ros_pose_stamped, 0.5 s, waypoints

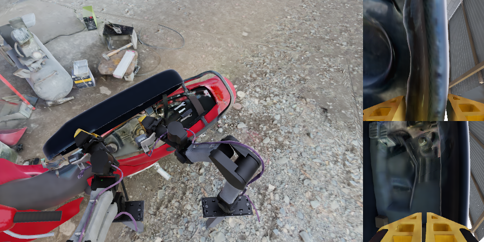R 305 119 823, 56 83 5, -3 -4 100, 0. L 241 333 850, 72 67 15, -37 19 91, 32. Camera -171 -18 1530, 55 -4 -83, -5 -100 1
right_pose: {position: {x: 0.3052, y: 0.1192, z: 0.8235}, orientation: {x: 0.200, y: 0.660, z: 0.691, w: 0.216}}
right_gripper: {position: 0.0000}
left_pose: {position: {x: 0.2405, y: 0.3333, z: 0.8503}, orientation: {x: 0.136, y: 0.638, z: 0.620, w: 0.436}}
left_gripper: {position: 0.0324}

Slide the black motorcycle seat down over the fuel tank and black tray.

right_pose: {position: {x: 0.3406, y: 0.1711, z: 0.8349}, orientation: {x: 0.203, y: 0.651, z: 0.699, w: 0.217}}
left_pose: {position: {x: 0.2434, y: 0.3339, z: 0.8261}, orientation: {x: 0.169, y: 0.660, z: 0.616, w: 0.396}}
left_gripper: {position: 0.0000}
